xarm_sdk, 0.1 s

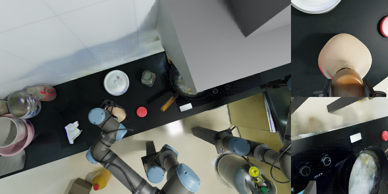R 338 -491 356, 3 63 -78, 22 75 62, 88. L 466 463 273, 1 0 -100, -64 -77 -1, 45. Camera 415 233 1330, 9 -3 -100, -30 -95 0
right.set_servo_cartesian([337.8, -490.8, 355.7, 141.5, -6.7, 169.2])
right.set_gripper_position(850)
left.set_servo_cartesian([466.1, 462.7, 272.8, -179.5, -0.1, -39.9])
left.set_gripper_position(434)

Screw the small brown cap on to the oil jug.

right.set_servo_cartesian([338.0, -490.5, 355.8, 141.5, -6.6, 169.2])
left.set_servo_cartesian([466.9, 461.6, 269.2, -179.6, -0.1, -39.9])
left.set_gripper_position(50)
